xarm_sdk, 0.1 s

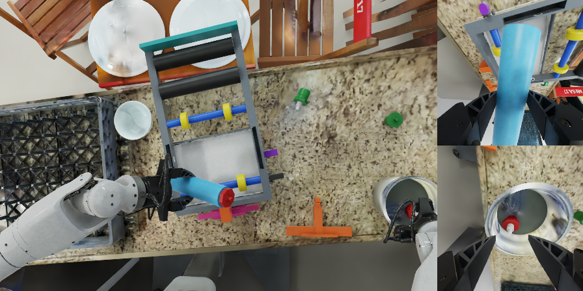R 284 -648 157, 6 -25 -97, 98 20 1, 61. L 367 -31 243, 0 -59 -81, 100 0 0, 53. Camera 476 -204 1101, 0 12 -99, 1 -99 -12
right.set_servo_cartesian([284.4, -648.0, 157.3, 179.6, 15.0, 101.6])
right.set_gripper_position(580)
left.set_servo_cartesian([366.8, -31.5, 243.5, -179.9, 36.2, 90.0])
left.set_gripper_position(503)

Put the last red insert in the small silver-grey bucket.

right.set_servo_cartesian([284.3, -645.3, 175.6, 179.6, 14.9, 101.7])
right.set_gripper_position(610)
left.set_servo_cartesian([366.9, -31.5, 243.5, -179.8, 36.2, 90.1])
left.set_gripper_position(101)
